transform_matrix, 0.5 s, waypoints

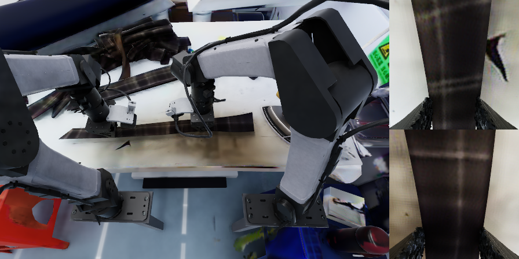R 254 -9 34, -1 0 -100, 100 7 -1, 48. L 223 276 35, -1 0 -100, -100 -7 1, 38. Camera -81 -3 562, 51 3 -86, 2 -100 -2
right matrix: -0.072 0.997 -0.006 0.254 0.997 0.072 -0.001 -0.009 0.000 -0.006 -1.000 0.034; gripper: 0.048
left matrix: 0.072 -0.997 -0.005 0.223 -0.997 -0.072 0.001 0.276 -0.001 0.005 -1.000 0.035; gripper: 0.038

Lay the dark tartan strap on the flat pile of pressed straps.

right matrix: -0.079 0.997 0.001 0.251 0.997 0.079 -0.001 -0.013 -0.001 0.001 -1.000 0.047; gripper: 0.037
left matrix: 0.077 -0.997 -0.014 0.220 -0.997 -0.077 0.001 0.275 -0.002 0.014 -1.000 0.049; gripper: 0.028
